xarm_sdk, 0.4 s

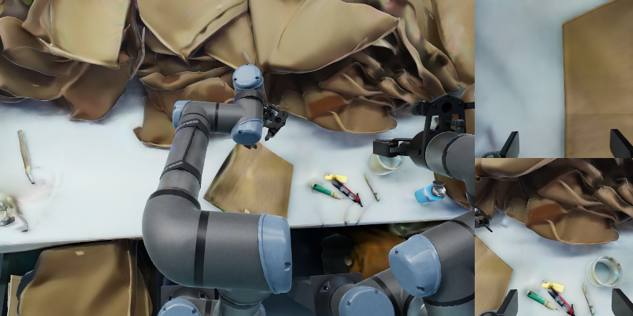R 373 -285 402, 44 -1 -90, 2 -100 2, 88. L 528 -30 58, -16 -20 -97, -78 62 0, 88. Camera 140 108 1096, 29 -5 -95, -6 -100 3
right.set_servo_cartesian([372.6, -285.4, 401.9, 178.7, -26.3, 1.5])
right.set_gripper_position(850)
left.set_servo_cartesian([528.2, -30.5, 57.9, -179.9, -15.0, -128.7])
left.set_gripper_position(850)

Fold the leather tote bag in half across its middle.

left.set_servo_cartesian([526.0, -32.3, 50.0, -180.2, -15.2, -128.6])
left.set_gripper_position(462)
